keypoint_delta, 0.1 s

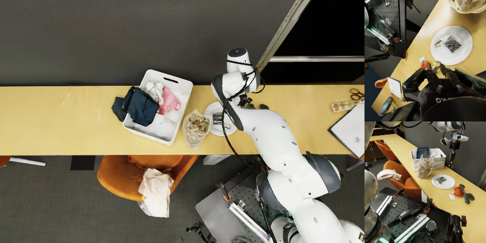R 294 967 390, 25 93 -26, -63 36 69, 34. Camera 1182, -1 95 30, 100 1 0

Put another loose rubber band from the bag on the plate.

R510552507463514514511489472
